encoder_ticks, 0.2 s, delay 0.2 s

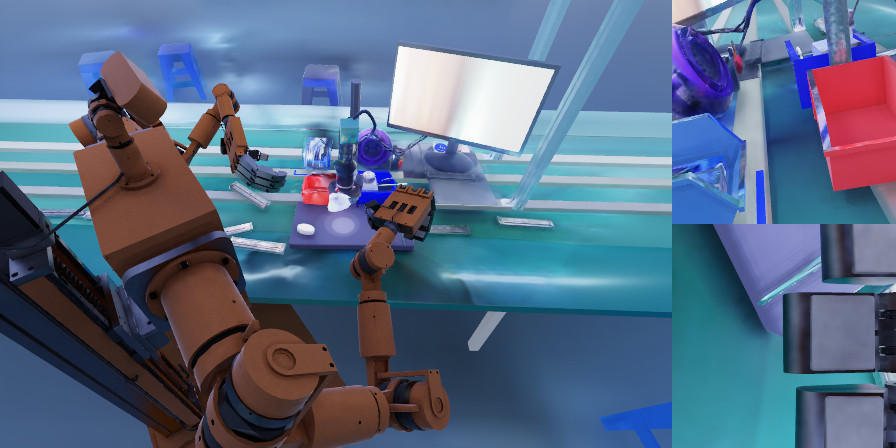R joints 144 -77 -147 -87 -16 38 51, 590 -71 49, -5 -4 -100, -87 50 2, 7, tips -137 -58 125, -117 -78 113, -83 -95 111, -63 -121 99. L joints -100 -53 -119 89 -113 -135 -33, 405 428 102, 93 2 -37, 14 -94 31, 121, tips -131 38 143, -217 178 106, -191 209 105, -162 233 93. Camera 9 -557 845, 40 56 -72, 82 -58 0
3691,1174,381,1058,1861,2484,2627,7,-137,-58,125,-117,-78,113,-83,-95,111,-63,-121,99,913,1450,690,3063,766,507,1675,121,-131,38,143,-217,178,106,-191,209,105,-162,233,93

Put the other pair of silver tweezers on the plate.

3642,1157,399,1102,1788,2429,2649,6,-137,-58,125,-117,-78,113,-82,-95,110,-63,-121,99,913,1450,690,3063,766,507,1675,121,-131,37,143,-217,178,106,-191,208,106,-161,233,93
